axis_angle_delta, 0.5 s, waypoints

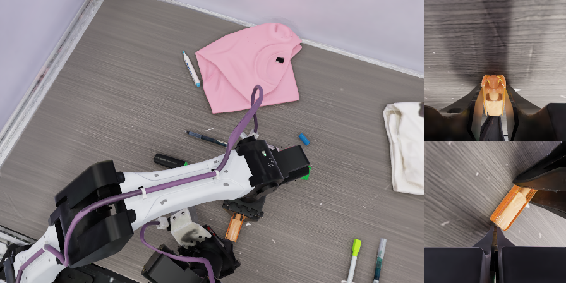R 191 -29 19, 67 4 -74, 60 -61 52, 0. L 264 -35 13, 1 -1 -100, 0 -100 1, 25. Camera 148 -16 740, 32 12 -94, 34 -94 -1

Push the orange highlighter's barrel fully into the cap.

right position: 1.7 0.3 0.1; rotation: 0.35 0.60 0.72 1.2
left position: -0.1 0.1 0.1; rotation: 0.38 -0.62 0.68 0.4; gripper: 0.0
